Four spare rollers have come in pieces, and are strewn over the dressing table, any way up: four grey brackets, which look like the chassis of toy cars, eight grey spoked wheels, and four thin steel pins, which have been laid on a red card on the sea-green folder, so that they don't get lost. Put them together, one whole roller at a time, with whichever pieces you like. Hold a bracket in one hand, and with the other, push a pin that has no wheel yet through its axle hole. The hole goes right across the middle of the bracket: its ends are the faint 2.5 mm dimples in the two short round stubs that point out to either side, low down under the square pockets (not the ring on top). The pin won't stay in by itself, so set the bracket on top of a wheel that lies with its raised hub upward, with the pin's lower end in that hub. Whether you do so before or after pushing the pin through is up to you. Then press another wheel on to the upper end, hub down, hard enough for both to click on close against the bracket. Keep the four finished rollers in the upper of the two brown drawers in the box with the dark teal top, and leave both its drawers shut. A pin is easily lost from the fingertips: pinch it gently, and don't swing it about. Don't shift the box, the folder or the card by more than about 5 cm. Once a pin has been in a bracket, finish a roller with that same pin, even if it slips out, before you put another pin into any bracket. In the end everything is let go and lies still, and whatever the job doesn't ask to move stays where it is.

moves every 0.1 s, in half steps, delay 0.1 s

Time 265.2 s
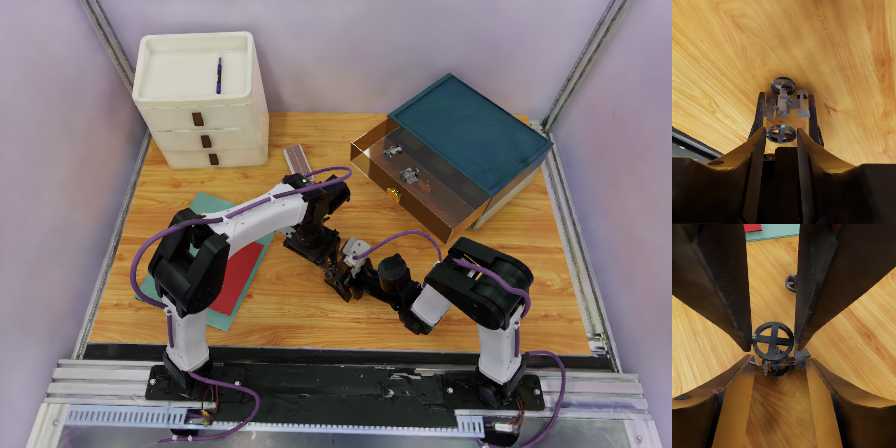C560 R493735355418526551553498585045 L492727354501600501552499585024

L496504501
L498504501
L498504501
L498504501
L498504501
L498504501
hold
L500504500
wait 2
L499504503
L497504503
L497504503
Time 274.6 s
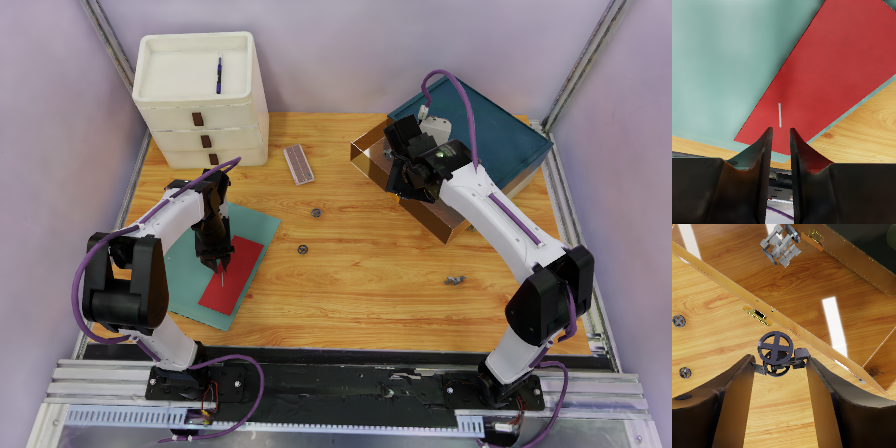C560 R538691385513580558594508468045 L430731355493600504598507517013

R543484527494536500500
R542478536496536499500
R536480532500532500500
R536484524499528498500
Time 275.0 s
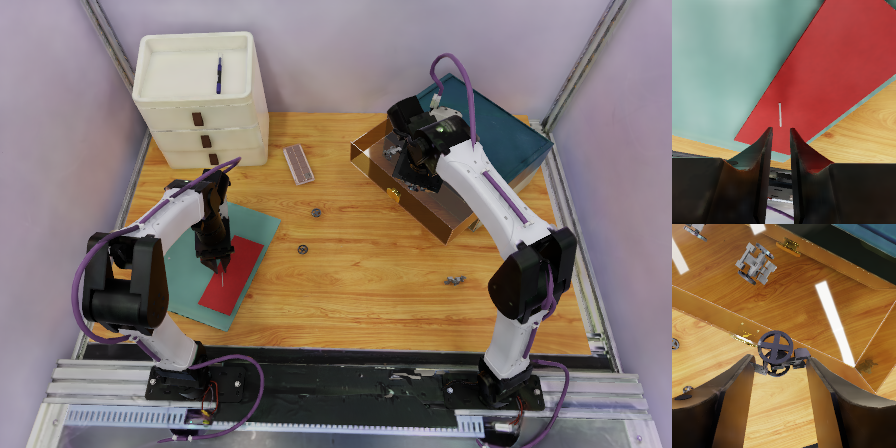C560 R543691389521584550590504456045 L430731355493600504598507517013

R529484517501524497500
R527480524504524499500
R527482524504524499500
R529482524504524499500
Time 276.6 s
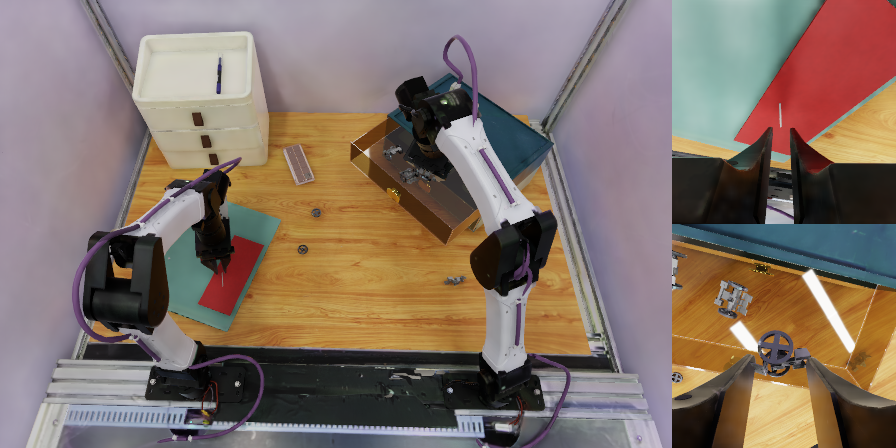C560 R549690394531586541580500440045 L430732355492600503598507517013

R501496502
R498496501
R498496501
hold
hold
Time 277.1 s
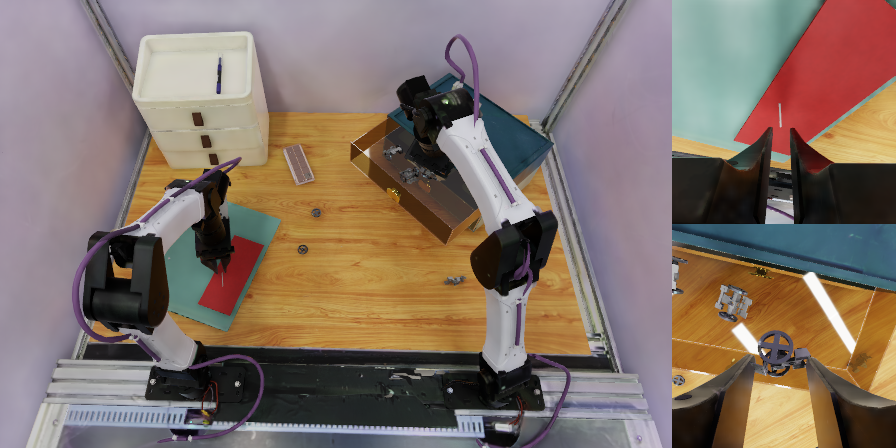C560 R550690394531585542580500440045 L430732355492600503598507517013

hold
hold
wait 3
R506526504 L498516501
R515556512 L494532502
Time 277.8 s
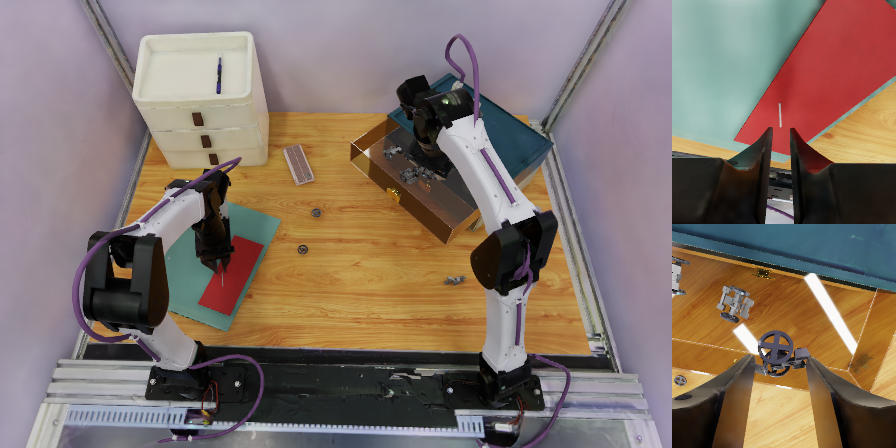C560 R549690394531585542580501440045 L430732355492600503598507517013

R512554511 L494532500
R514564521 L495530498
R509566531505496502500 L494522496
R504556524503494501500 L494516496
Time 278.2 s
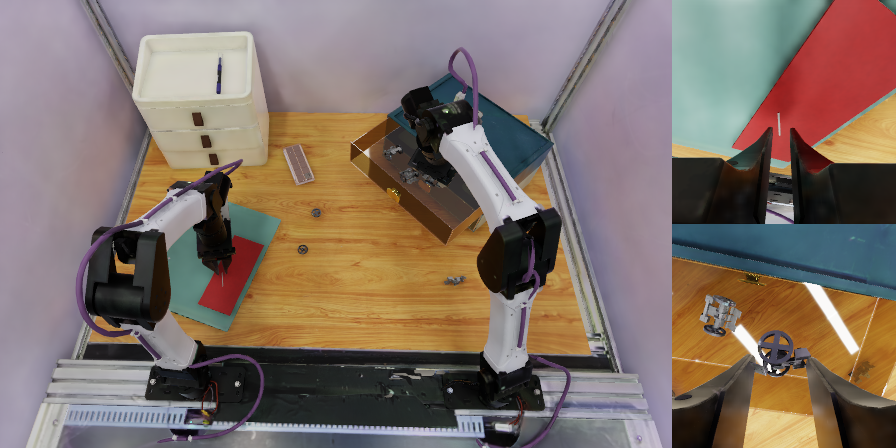C560 R553700395533585541579500438045 L430734355492600503598507517013

R503554522 L494518496500498500500
R500548523503494503500 L494518494
R497558516 L493520492
R497558510 L495522491
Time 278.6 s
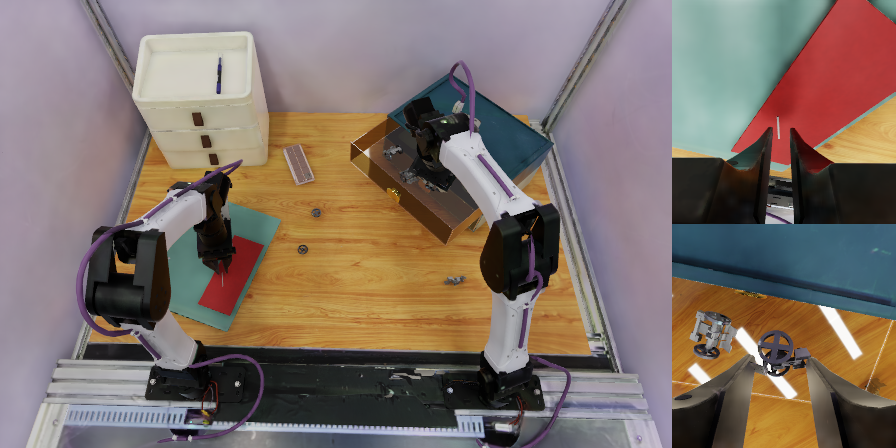C560 R555708397533585541579500439045 L430735356493600503598507517012

R494536508 L495522491
R493520509 L495522491
R494512506 L494522494
R494510502 L494520494
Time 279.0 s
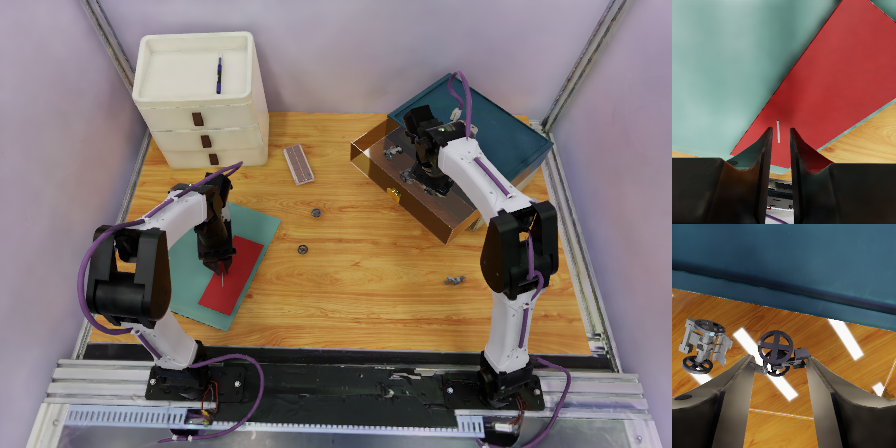C560 R554711398532585543579501439045 L430736356492600503598507517012

R497512497496496501514 L494518494
R497512497496496501509 L495516491
R499512496496498501507 L495514491
R499508496 L495514491
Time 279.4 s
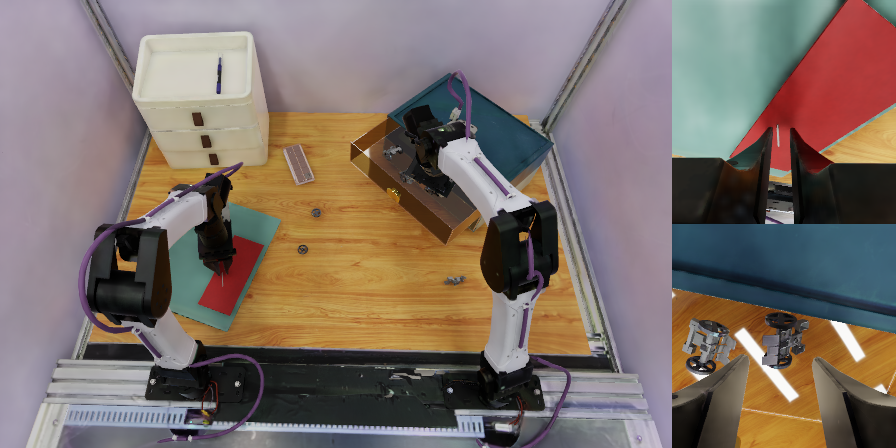C560 R554712398531585543580501440055 L430737356492600503598507518012

R499506498 L495510491
R499506498 L497506497
R499504498 L497504499
R495474493 L497504499
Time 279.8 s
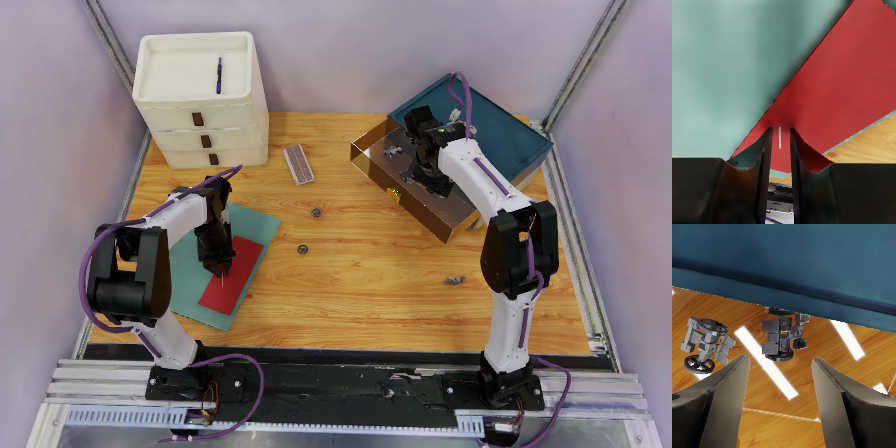C560 R554712398531585542580501440055 L430738355493600503598507518012

R490444491 L497504499
R490436489 L497504499
R486420490 L497504499
R485430482 L499504498
R483434476 L497504499
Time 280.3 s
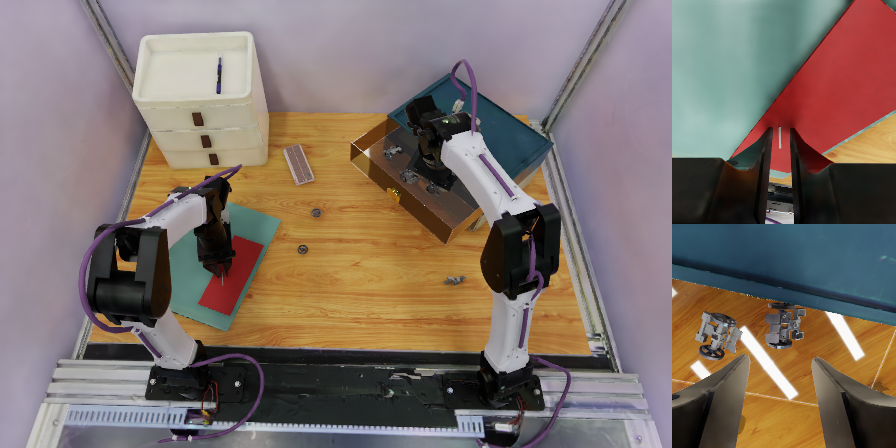C560 R554703398530585543580502440055 L430738355493600503598507518012

R482448479 L497504499
R485460480 L499504498
R488470483 L499504498
R489472487 L497504499
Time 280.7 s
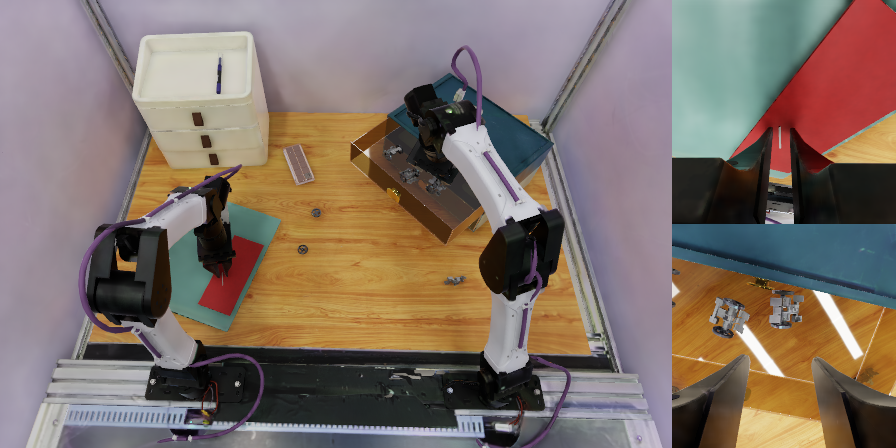C560 R552695396529585543581502441055 L430738355493600503598507518012

R488478489 L497504499
R489486491 L497504499
R489492491494502496500 L499504498
R489490493496502495500 L497504499
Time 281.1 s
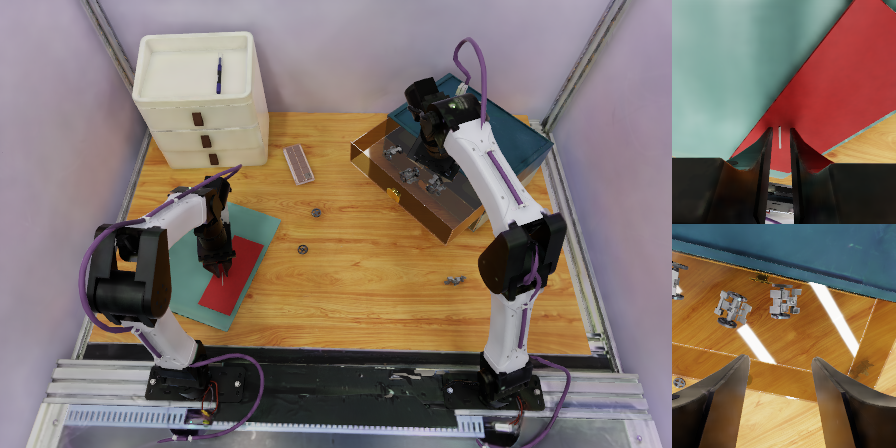C560 R551690394529585544581503441055 L430738355493600503598507518012

R488490496 L497504499
R490494495 L497504499
R493500498 L499504498
R494504500499504496500 L499504498
